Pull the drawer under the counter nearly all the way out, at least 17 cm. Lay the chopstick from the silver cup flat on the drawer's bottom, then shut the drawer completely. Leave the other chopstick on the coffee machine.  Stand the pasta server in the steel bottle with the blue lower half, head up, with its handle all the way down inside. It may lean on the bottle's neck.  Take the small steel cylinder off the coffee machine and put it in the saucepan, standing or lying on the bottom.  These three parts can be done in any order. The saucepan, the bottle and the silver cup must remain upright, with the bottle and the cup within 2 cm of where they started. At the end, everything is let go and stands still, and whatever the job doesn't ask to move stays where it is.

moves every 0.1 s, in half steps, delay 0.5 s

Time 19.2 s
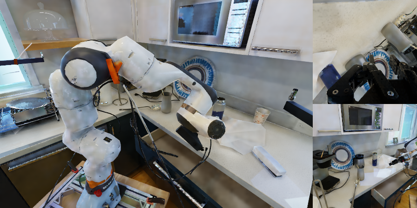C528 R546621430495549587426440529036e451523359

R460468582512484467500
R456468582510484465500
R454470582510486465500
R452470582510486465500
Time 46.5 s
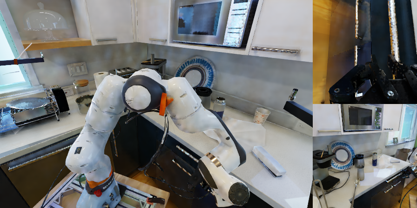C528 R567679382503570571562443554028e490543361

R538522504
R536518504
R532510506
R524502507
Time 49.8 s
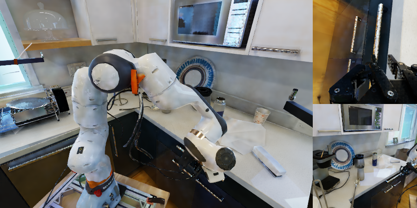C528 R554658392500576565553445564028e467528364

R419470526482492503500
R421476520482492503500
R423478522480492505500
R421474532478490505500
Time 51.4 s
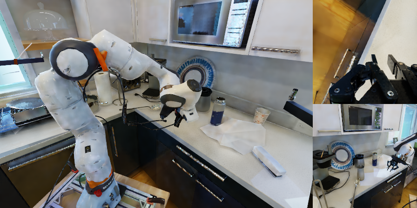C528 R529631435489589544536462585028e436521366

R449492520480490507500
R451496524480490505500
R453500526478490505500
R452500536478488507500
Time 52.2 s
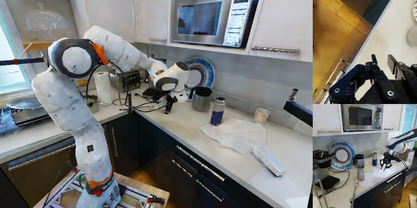C528 R516621455484593534527471592028e433521368

R469516527478490505500
R469520529478492505500
R470522533478492505500
R468524542478490505500
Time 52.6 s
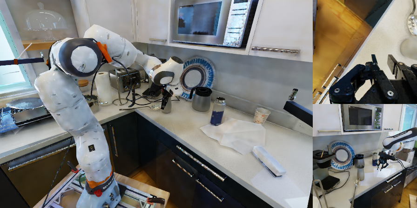C528 R509619465482594529522475594028e434521370

R475524529480492505500
R475528531478490505500
R478532533478490503500
R474534543478490503500
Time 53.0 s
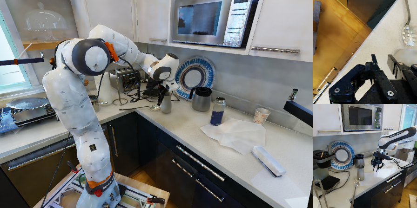C528 R503618475480595524517479596028e438522374

R479532531480492503500
R480536533478492503500
R482540535478492501500
R480544543478490501500
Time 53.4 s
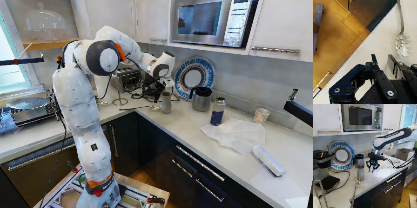C528 R498618486477595520513483598028e444523379

R485542531480492501500
R486546533480492501500
R486548537480492501500
R486550539478492499500
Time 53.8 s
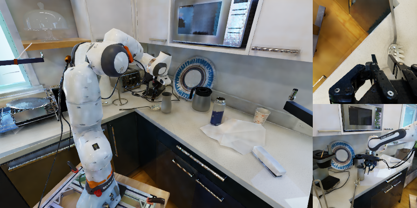C528 R492620496475596516509486599028e450526385

R491546524480492499500
R495544520480494499500
R501542512482494497500
R502538508482494497500
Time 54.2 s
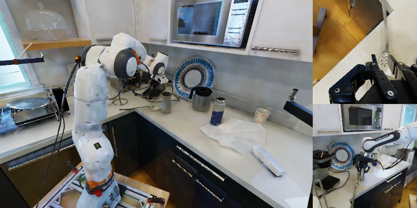C528 R487623506473595512504489599028e455530392

R502538504482494495500
R506536496482496495500
R508534492484496495500
R509532486484498495500
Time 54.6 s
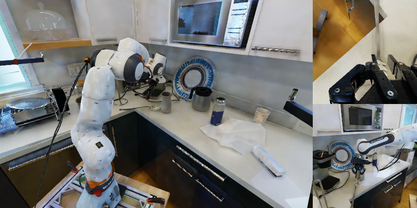C528 R482626515471595509501491600028e460535400

R511532483484498495500
R509532484484498493500
R509532484484496493500
R509532480484496493500
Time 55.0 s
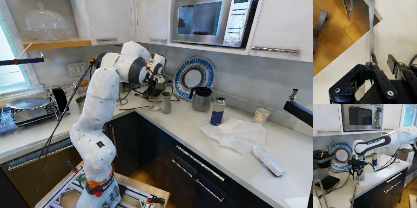C528 R480628521470595507499493600028e462539404

R513530475484498493500
R517530469484498493500
R518528465484498493500
R518528465484498491500
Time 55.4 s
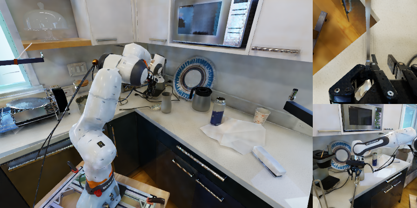C528 R479629524469595506498493600028e463541407

R516526463484498491500
R515524471488500493500
R509516482492500496500
R506508490
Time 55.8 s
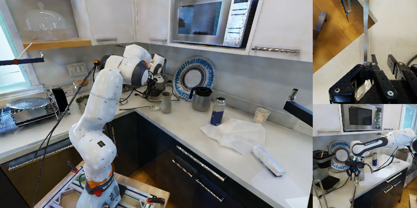C528 R479629525468595506498493600028e464542408

R502502494
hold
hold
hold
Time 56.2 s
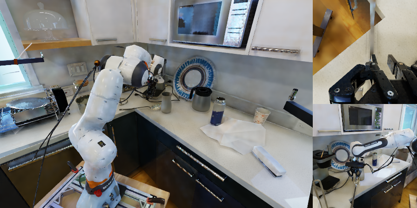C528 R480632522471596500497499600028e464543409

hold
hold
hold
hold
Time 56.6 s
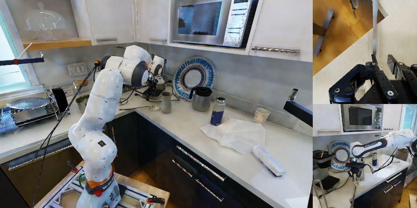C528 R481633521472596499497500600028e464543409

R496514496
R494532494500502500500
R490556492
R486574493502506500500
R488574497502506498500
R486570499
R488558501
R488550503
R492542504
R494536504
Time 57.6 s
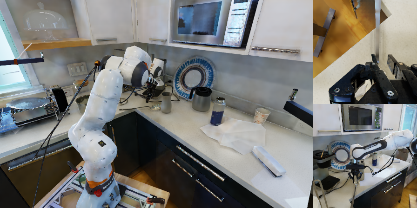C528 R480638520472596498497502600028e464543410

R496532504
R496530504
R494530504
R494532504
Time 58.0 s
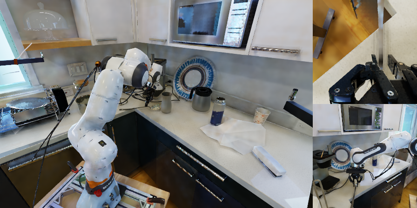C528 R478646519472596497498502600028e464544411

R494528504
R496524504
R500518504
R500514506
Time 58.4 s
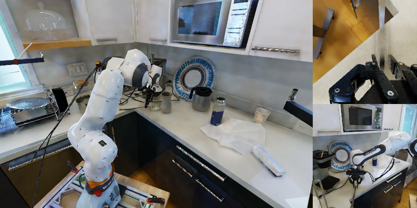C528 R477649519472596497499502600028e464545411

R500512506
R500512506
R500512504
R500510500
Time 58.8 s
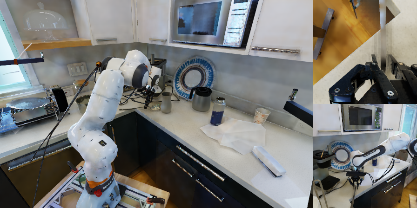C528 R476651519472596497498502600028e464545412

R500504500
hold
hold
hold
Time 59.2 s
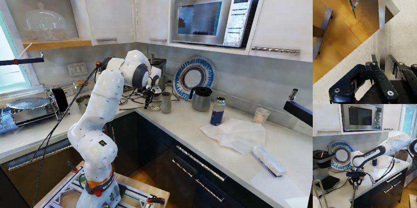C528 R476652519472596498499501600028e464545412

R500498500500500502472
R500496500500500502472
R500496500500500502475
R498496500500500502485
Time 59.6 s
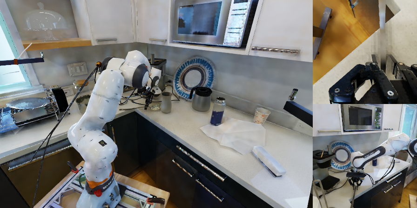C528 R476653519472596499499501600028e464545412

R498496500500500502490
R498496500500500502490
R498496500500500502490
R498494500
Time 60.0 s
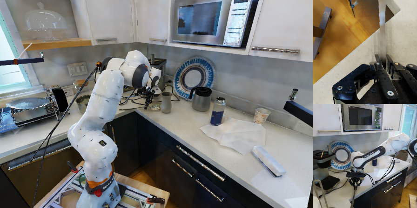C528 R476653519472596499499501600013e464545412

R490484500
R482474501
R468454502
R454434500
R444406495500494498490
R439384489502492498490
R455360476506480494490
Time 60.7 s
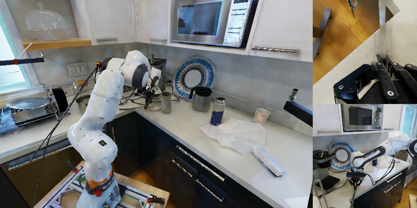C528 R476653520472596500500500600010e464545412

R472346461508472492490
R499346446512460489490
R521352437516452489490
R535360430518448489490
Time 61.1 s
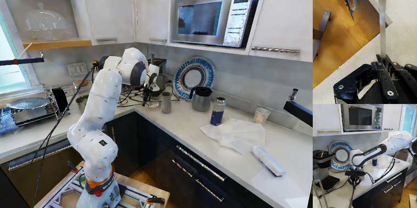C528 R471645521472596501498499600010e461542410

R543368428518446489490
R543374426516446489490
R541376426515446487490
R546376424517446487490
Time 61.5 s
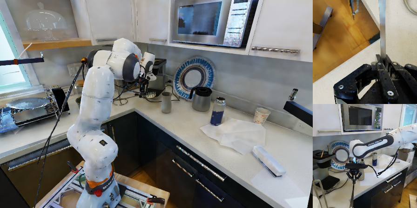C528 R467623519475597502485494599010e454535402

R554374423519446485490
R568378421519450483490
R580382418519452483490
R590394418517456481490
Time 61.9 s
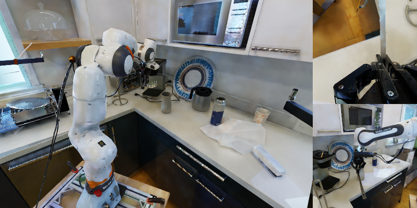C528 R473602511480598506460486591010e449528392

R598402417517458481490
R595424425515466483490
R585442434513474485490
R577456442511478487490
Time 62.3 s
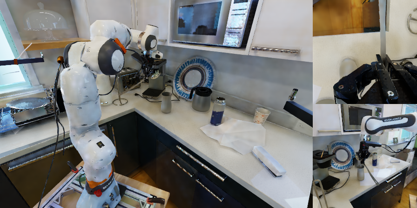C528 R482584501485598512438481576010e444524383

R554472459508484492490
R556478459508486490490
R562480459508486490490
R574478454509486488490
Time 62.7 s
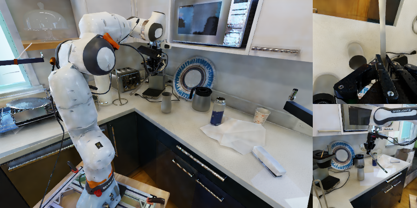C528 R496569490492598520424481562010e440522376

R562482463510490490490
R568484463509492488490
R572486465511492487490
R582486460511492485490
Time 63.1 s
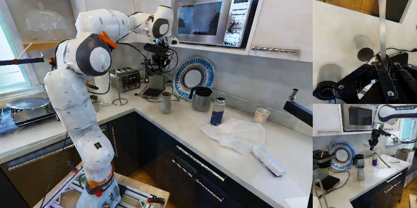C528 R506564484495597524419482555010e439522373

R567490467509494488490
R570492465509494488490
R572492465511494485490
R580490460511494485490
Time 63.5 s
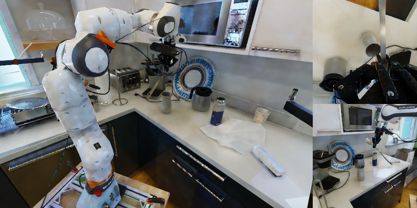C528 R516561477498596528416483551010e439521371

R566494465509496488490
R568494465509494488490
R572492465509494486490
R582492462511494485490
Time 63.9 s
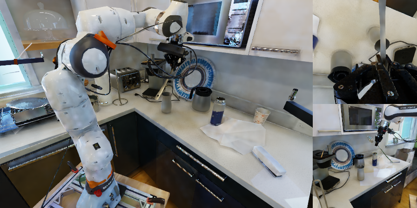C528 R526559472501595532414485549010e440521370

R569496469509494488490
R575496468509494488490
R581496470509494486490
R591494468509494484490
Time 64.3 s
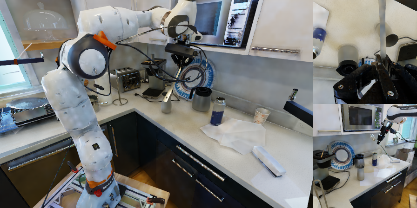C528 R537557466506593537413487547010e441521369

R577496474507494488490
R581494472507494488490
R587490474509494486490
R597486469509494484490
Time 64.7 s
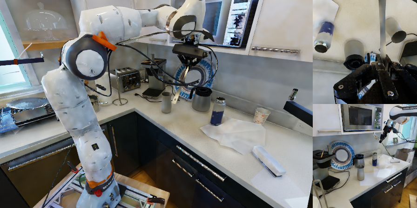C528 R546555460509591541411489545010e442521368

R583488476507494486490
R587488476507494486490
R591486476507494486490
R595486473507494486490
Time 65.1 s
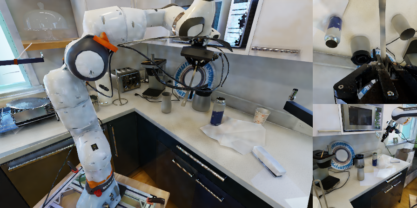C528 R556554454513588546410491543010e444522368

R579490480505494488490
R573492483505494488490
R565492487504494490490
R562492489504496490490
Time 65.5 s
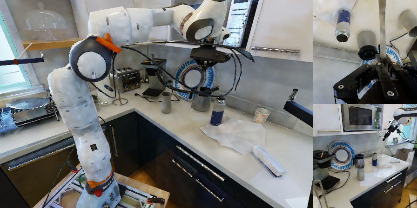C528 R566552449517585550409493541010e448522368

R560492489504496490490
R550496492502496492490
R544496494502496492490
R540498496502496492490
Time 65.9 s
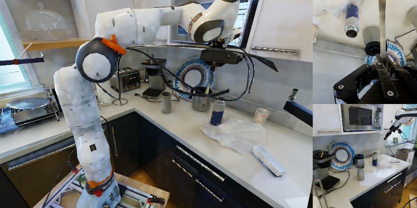C528 R575551444519582554408495540010e452523369

R538498496500496492490
R538498494500496492490
R538498494500498494490
R536498496502498494490
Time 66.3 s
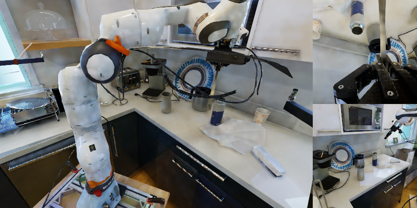C528 R580550442521580556408497539010e455524370

R530500499
R524500501
R522500503
R520500503498496496490
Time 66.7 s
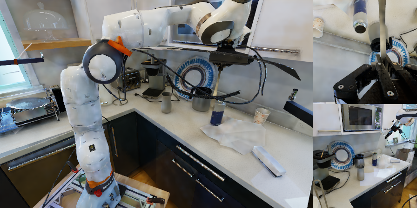C528 R583549441522579557408498538010e457524370

R520502503
R516502503
R510504502
R504502502
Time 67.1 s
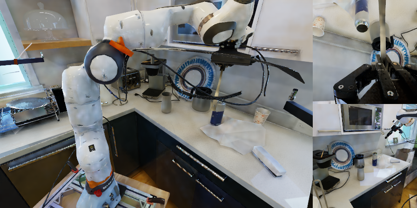C528 R585549440522579557408498539010e458525371

hold
R496498500
R494498500
R494500498
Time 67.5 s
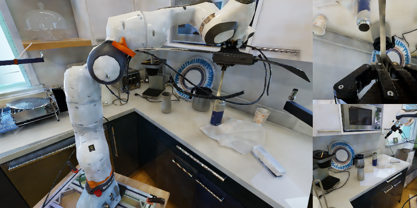C528 R587549440523579557407500538010e459525371

R494500498
R494500498
R496500498
R496500500
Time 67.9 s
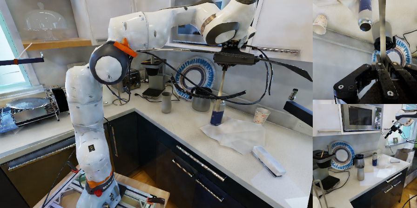C528 R588549440523579557407501537010e460526372

hold
R498498500508502496490
R498496502516504491490
R502496502527506485490
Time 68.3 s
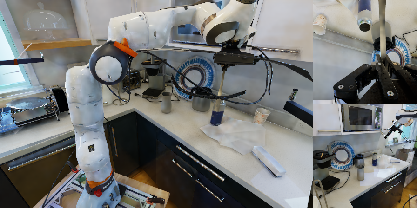C528 R588549440523579557407500537010e460526372

R500498502535508480490
R496502498543510476490
R492504496545512474490
R488506495547512474490
R486508495545514474490
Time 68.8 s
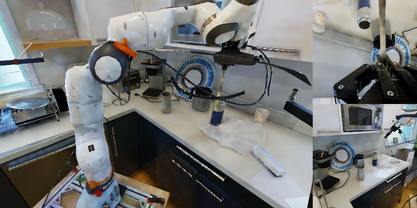C528 R588548441524576560407500537010e459526371

R484508495545514474490
R486510495545514474490
R486510495543514476490
R488510493543514476490
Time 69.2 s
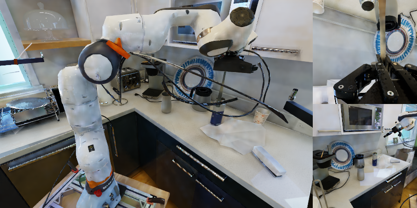C528 R591546443533557575408501540010e454524369

R490510490541514476490
R490510490539514478490
R490514490533512482490
R486514495527508485490
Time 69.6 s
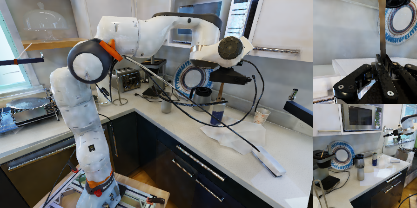C528 R591544445542531585410501544010e449522366

R490534504520506489490
R497556514516504491490
R503578526508502496490
R512592533
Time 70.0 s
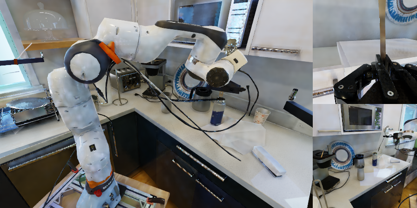C528 R593543445550504586413501550010e447522366

R518590535494500502490
R520580537490498504490
R526574547482500511490
R535568556475500513490
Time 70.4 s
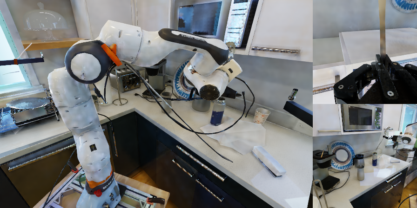C528 R593545446553490584415500553010e448522366

R530556549477500513490
R535564554473500517490
R539572556469500519490
R543580560465502522490
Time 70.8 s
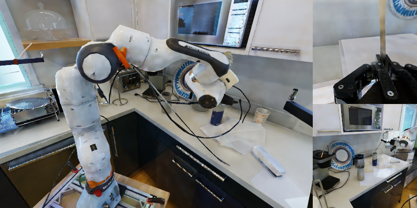C528 R595557451553491585415500553010e453524369

R543590560463502524490
R543598556463504524490
R542604550463504522490
R534580532473504515490
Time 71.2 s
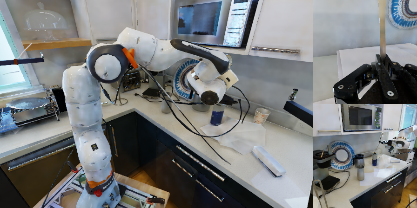C528 R598563458552501585415501552010e458525374

R531578527473504515490
R527574519475506513490
R525574517473506513490
R519558515478506511490
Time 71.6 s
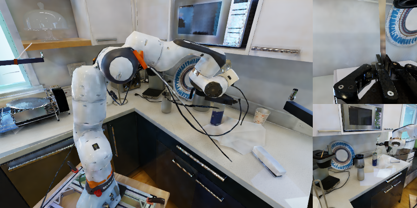C528 R602574466550519584414500551010e464529379

R519552513480506509490
R517546511482506507490
R516542507482506507490
R514538505484506507490
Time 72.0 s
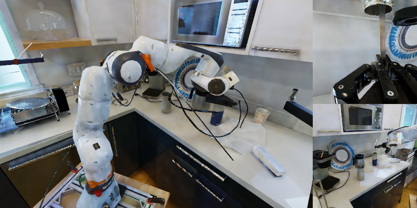C528 R605584470548532582414500551010e469532384

R514532503486506505490
R514528503486506503490
R512528501486504503490
R512530501486504503490
